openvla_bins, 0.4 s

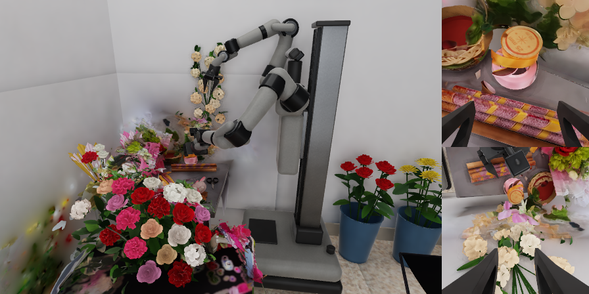R -66 -289 1390, -29 89 36, -95 -32 3, 34. L -147 32 1459, -23 33 92, 96 -9 27, 77. Camera 631, 0 -94 -34

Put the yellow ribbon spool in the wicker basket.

128 128 128 128 128 128 98 126 126 143 139 129 131 222
